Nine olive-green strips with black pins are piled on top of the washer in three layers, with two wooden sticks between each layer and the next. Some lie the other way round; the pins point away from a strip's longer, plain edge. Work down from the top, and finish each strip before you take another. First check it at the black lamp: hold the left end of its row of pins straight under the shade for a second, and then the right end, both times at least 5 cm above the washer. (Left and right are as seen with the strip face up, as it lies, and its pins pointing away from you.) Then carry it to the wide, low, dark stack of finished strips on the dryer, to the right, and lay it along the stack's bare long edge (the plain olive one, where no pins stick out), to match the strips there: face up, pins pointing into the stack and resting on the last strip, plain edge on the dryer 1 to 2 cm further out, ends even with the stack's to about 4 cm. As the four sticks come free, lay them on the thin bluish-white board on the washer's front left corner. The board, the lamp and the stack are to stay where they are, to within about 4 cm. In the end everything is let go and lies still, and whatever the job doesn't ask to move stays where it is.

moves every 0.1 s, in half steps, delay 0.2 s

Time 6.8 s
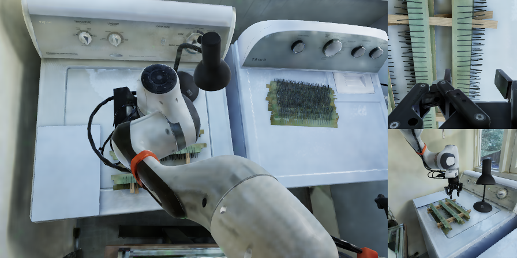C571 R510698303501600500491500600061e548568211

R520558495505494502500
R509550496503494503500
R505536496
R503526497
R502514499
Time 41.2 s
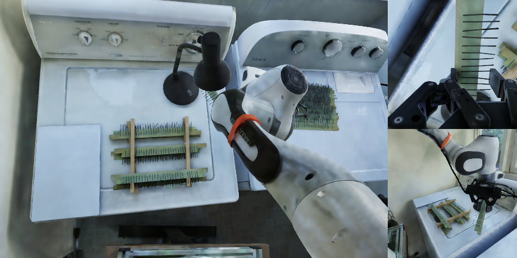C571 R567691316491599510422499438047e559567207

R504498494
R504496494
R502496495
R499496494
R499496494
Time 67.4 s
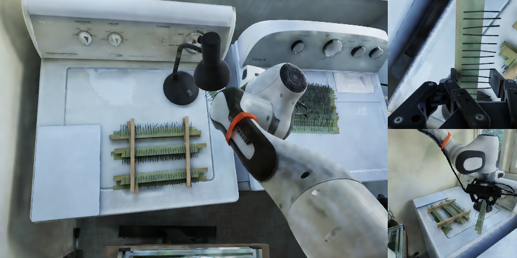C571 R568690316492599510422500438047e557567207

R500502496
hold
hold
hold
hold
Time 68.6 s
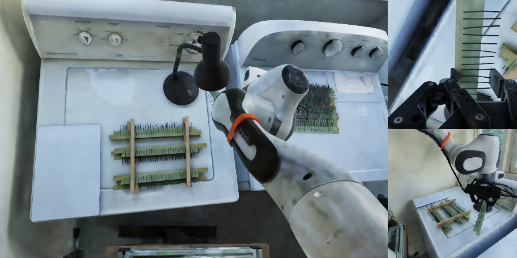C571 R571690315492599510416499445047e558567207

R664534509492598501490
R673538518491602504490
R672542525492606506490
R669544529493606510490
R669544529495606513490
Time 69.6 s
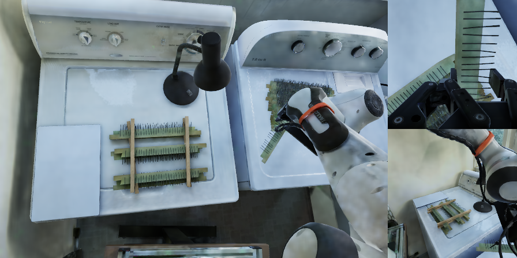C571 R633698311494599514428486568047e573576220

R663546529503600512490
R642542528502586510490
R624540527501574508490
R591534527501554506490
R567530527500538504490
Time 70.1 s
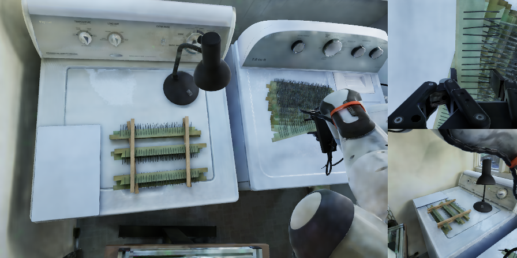C571 R659702312497598520477480595047e581584227

R540524526499522503490
R523520522498512501490
R513518518498506501490
R509516516
R507516515
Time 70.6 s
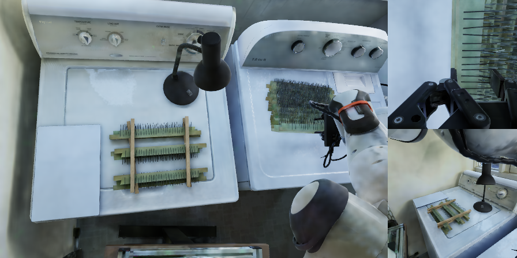C571 R669704313500598522498478598047e586589231

R508518514
R507516510
R506514508
R504508505
hold
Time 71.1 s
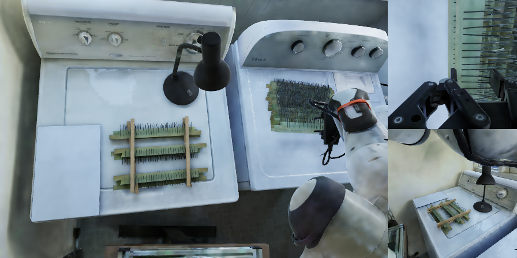C571 R669706315500598521499479598047e586591232

hold
R497494499
R497496497
R495496498
R495498498
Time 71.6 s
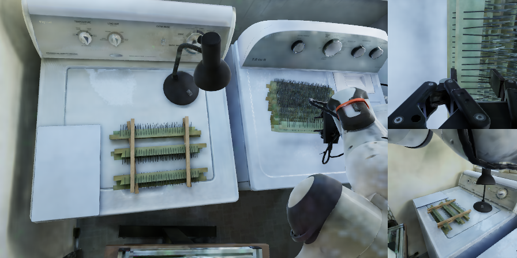C571 R670706315500598521499479598047e587592233

R495498498
R496498495
R496498495
R496498495
R496504491
R495512485
R497526479
R497538475
R502544479
R505546487
R508544494502494495490
R509542500502494495490
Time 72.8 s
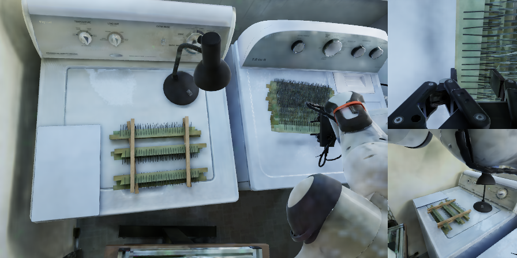C571 R668711312498598520501481598047e587593234

R511534504503494497490
R511526506505494496490
R512518508505494496490
R512514508505494496490
R512512508505494496490
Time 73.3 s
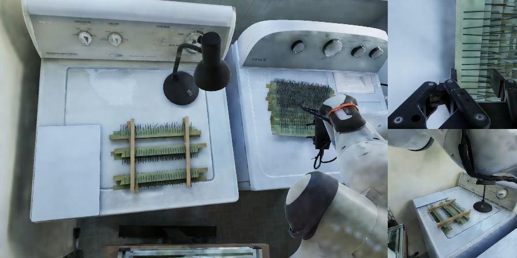C571 R668716311498598519501481598047e587594235

R514510507505494496490
R514510507505496496490
R511510506503496497490
R508508503
R504504505
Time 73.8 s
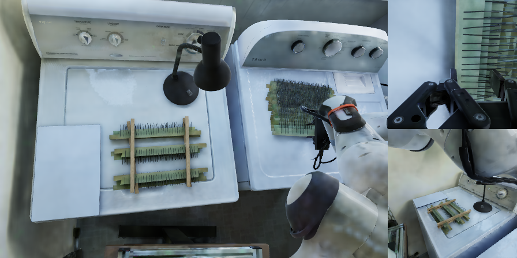C571 R669717311499598520499480598047e588595235

R502500505
R502498504
R502498504
hold
hold
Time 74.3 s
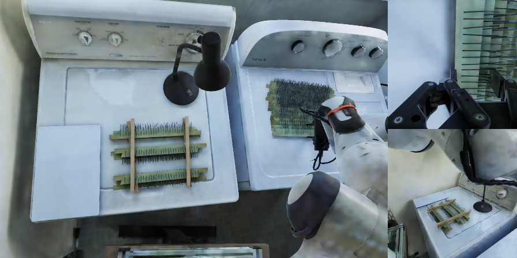C571 R669717312499598521498479598047e588595235

hold
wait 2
R499500498500500500514
R499498498500500500514
R499498498500500500514
R499498498500500500508
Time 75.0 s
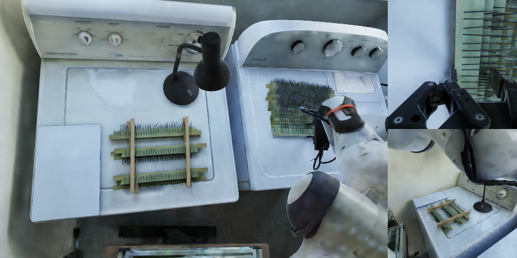C571 R669717312500598521498479598053e588595235

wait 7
R499478498
R499458498
R477418493498492501500
R450382486496484502500
R394384465494466501474
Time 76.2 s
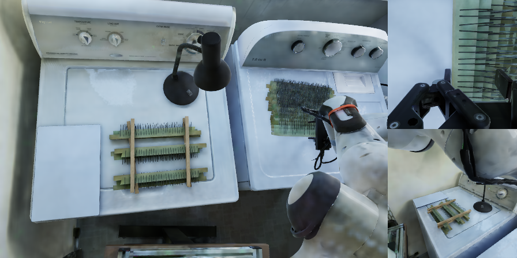C571 R670714312500598522498478598062e587592233

R344400441489450500474
R304436422487440499478
R286462410486434498488
R281480404488432497500
R283486405490430493500
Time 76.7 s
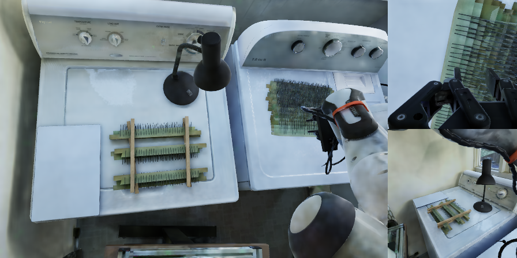C571 R652698310496598518475481595037e578581224

R289488407492430493500
R294486409493430490500
R297486412495430489500
R303484414497430488500
R304484416500430489500
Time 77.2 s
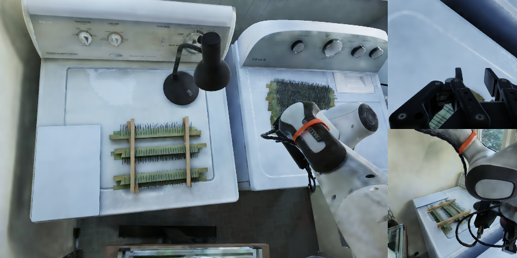C571 R610696297492599507433489574035e565567206

R308486416501428488500
R311486417501428488500
R313486418503430488500
R322486423503432488500
R333488427503434488500
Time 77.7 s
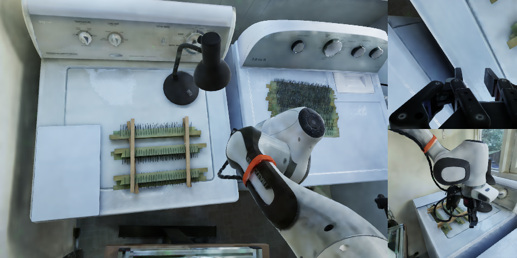C571 R576695286493600502409493542035e558562190

R361490436506442489500
R384490443504450489500
R421492457505462491500
R448494467506472493500
R477496478504482494500
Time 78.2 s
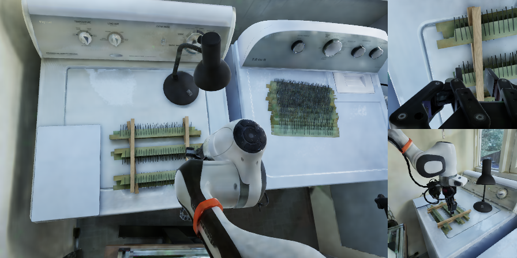C571 R544694275498600501400497504035e554561178

R493498485504490494500
R502498490502494495500
R503498492503494497500
R503498492503494497500
R503498492503496497500
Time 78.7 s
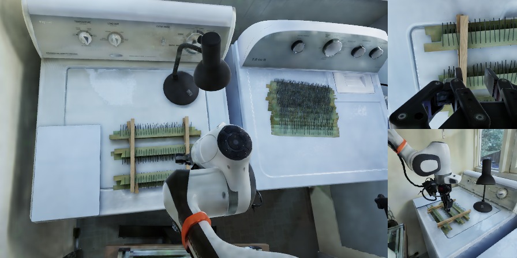C571 R540693274498600501400498499035e553561175

R504498494
R502498495
hold
hold
hold
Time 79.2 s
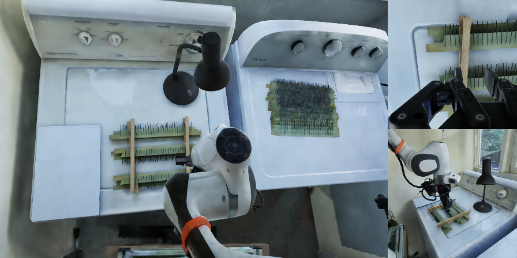C571 R541693272500600502400500496035e554561174

hold
hold
hold
hold
hold
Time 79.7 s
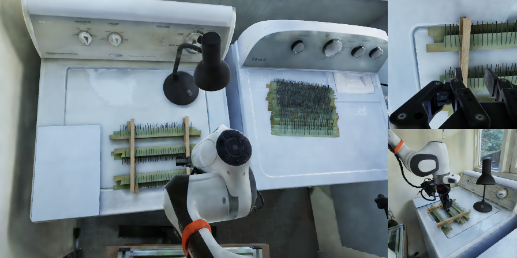C571 R541693272500600503400500496035e554561173

R498512521
R499522538
R499544562
R500562581
R498578578
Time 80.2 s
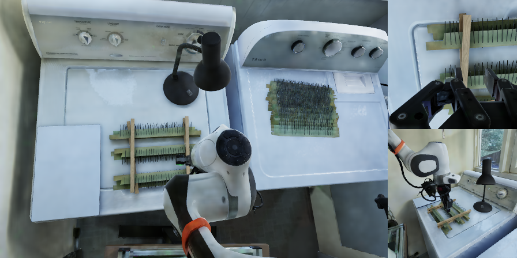C571 R541694275499600505400500497035e553562177

R500590568
R500586548495498498500
R501578532
R502558523
R502542519
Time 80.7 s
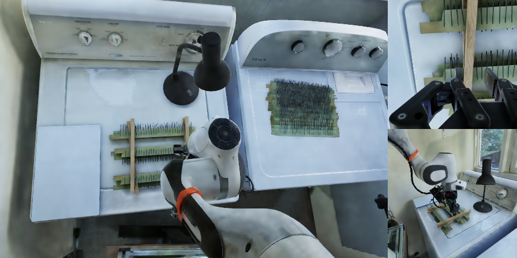C571 R541707283500600504400500497035e552563194

R501524517
R500514515
R502508514
R501506513
R501506513
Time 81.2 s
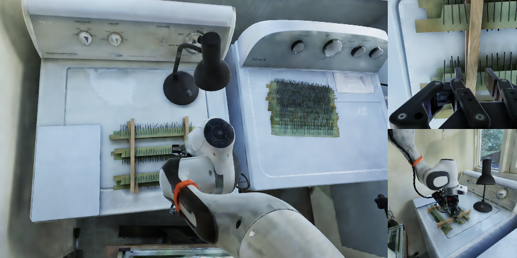C571 R540711284500600504400500496035e551564200

R503508512
R502508510498500501464
R502506505498500501464
R503504503498500501468
R503502501498500501477
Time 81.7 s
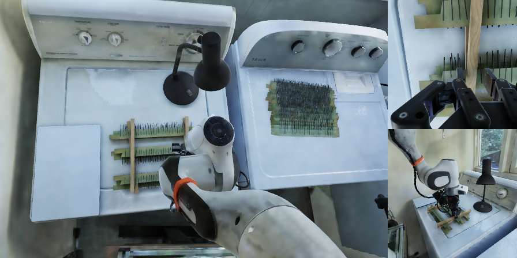C571 R540712286500600503400500496022e551565201

R502498499498500501487
R501498497498500501488
R498498496498500501488
R498498496
R498498496
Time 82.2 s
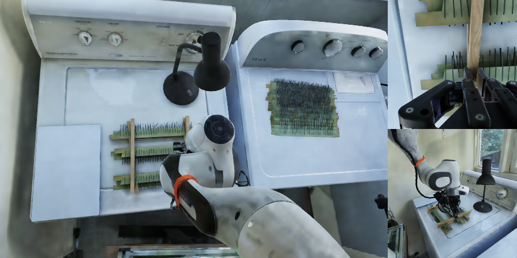C571 R541712286500600503400500497012e551565202

R498498496
R498498496
R498498496
R498498496
R497498497
hold
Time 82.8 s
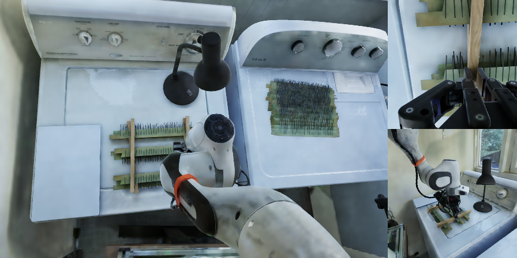C571 R541712286500600502400500497012e551565202

hold
hold
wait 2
R499480498
R500460500
R466432493
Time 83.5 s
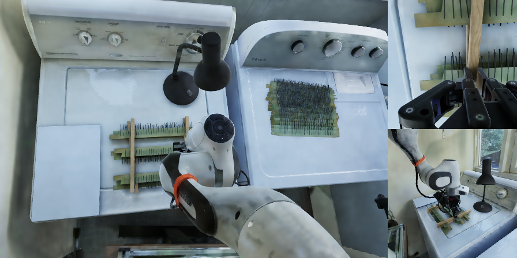C571 R541712286500600502400500497012e551565201

R431410489
R379418480
R338436472502502499490
R313464466
R306484465
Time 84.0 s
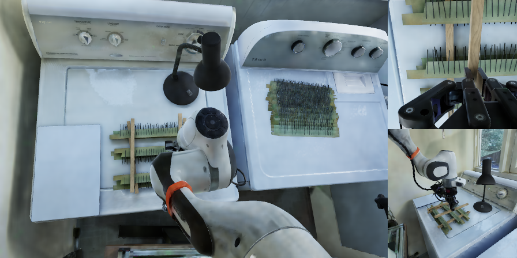C571 R527700284500600502400500494012e549563193

R308498469500504500490
R310506474
R311514480497506499490
R310518483497506497490
R315522489497506497490
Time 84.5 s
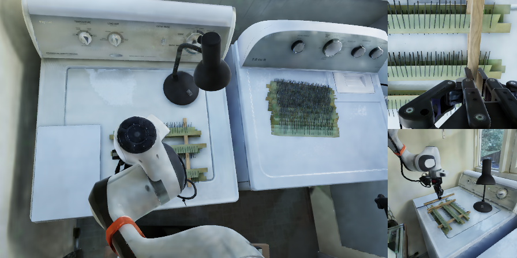C571 R490696275499600502400499492012e543563193

R320524491498504496490
R331528495
R341532498498504496490
R355538500498506496490
R365544502500506496490
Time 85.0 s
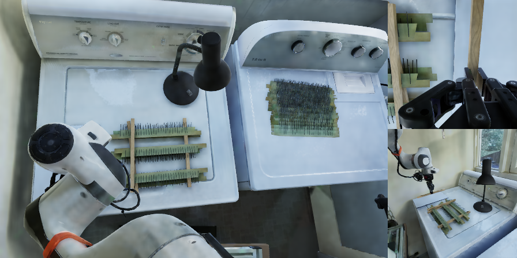C571 R460697269498600500400498491012e535567202

R383554503500506496490
R394562504502504495490
R423572509503504497490
R445578514503506497490
R468576517503506497490
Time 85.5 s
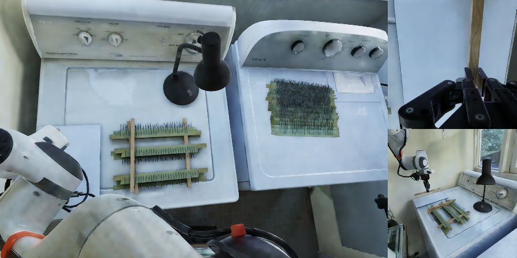C571 R436703266499600498400498491012e524575213

R480572520505506498490
R485558520508504499490
R487548519509504500490
R486534517509504500490
R487524515509504500490
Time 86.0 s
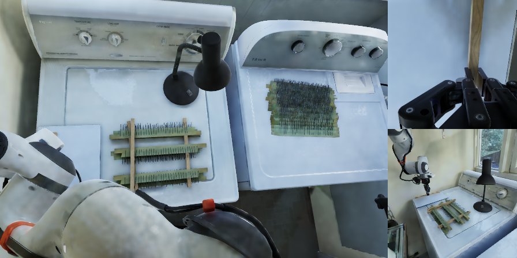C571 R434713266500600496400500491012e519581218

R487518515509504500490
R489518514509504500490
R489518514508504499490
R489518514508504499490
R490516511506504499490
R492512506
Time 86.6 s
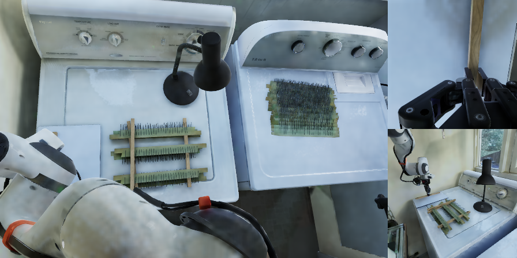C571 R433714267501600498400500491012e518582219

R495508504
hold
hold
R503496501
R502496499
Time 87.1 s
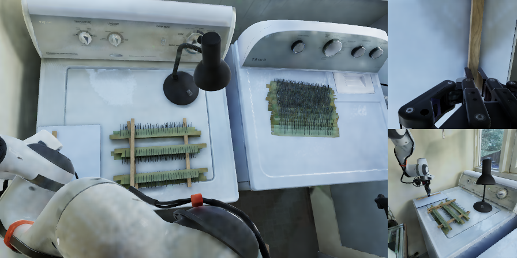C571 R432716268500600500400500493012e517583220

R504498498
R504498498
R504498498
R504498498
R504498498
R504498498
R504498498498500501514
R504498498498500501513
R504498498498500501513
R503498497
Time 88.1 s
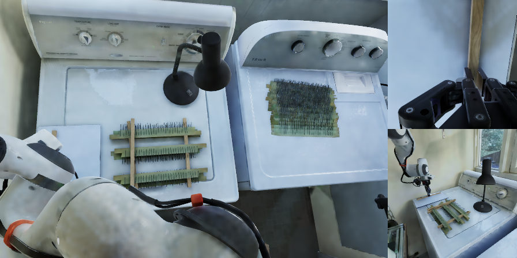C571 R432716268500600500400500493021e517583220

R503498497
R503498497
R502498495
R502498495
R501498493
R502498495
R500498496
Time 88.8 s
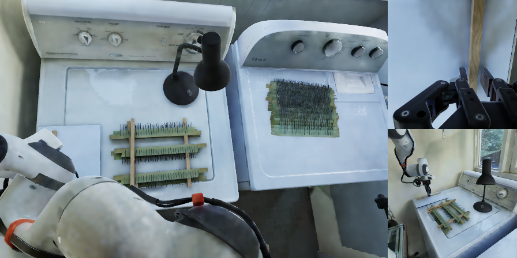C571 R432716268500600500400500493025e517583220

R501478497
R502460499
R526420499
R555388499
R611388498503500497510
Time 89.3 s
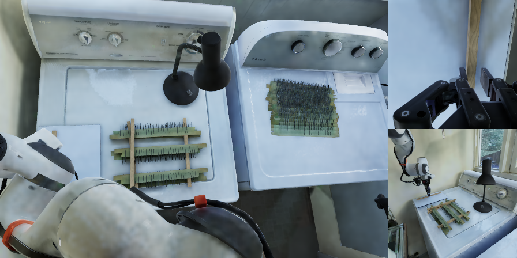C571 R432712268499600499400499493025e520580217

R660402495503502497510
R698434491505502496507
R716458488
R714474487505502498500
R702482490507502501500
